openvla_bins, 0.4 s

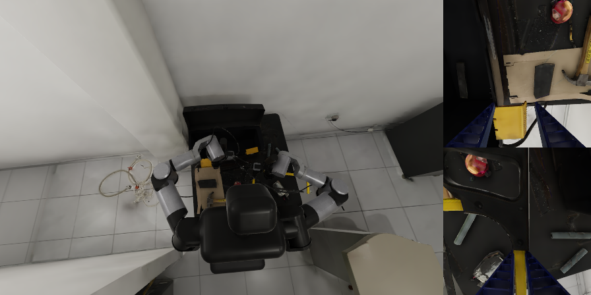R 278 151 1184, -14 26 96, 13 -95 28, 16. L -34 92 1169, 6 33 94, 7 94 -33, 54. Camera 1369, -2 -35 -94

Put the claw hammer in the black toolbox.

119 118 123 134 124 127 0 111 157 113 122 116 146 137
